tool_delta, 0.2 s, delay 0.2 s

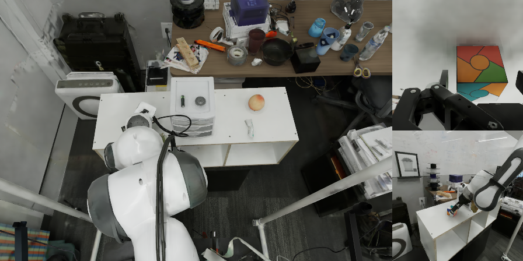R -248 971 530, -20 85 48, -93 -1 -38, 86. Camera 1315, 0 89 46, 100 0 0

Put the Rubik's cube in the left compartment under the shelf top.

R491497527501497500499
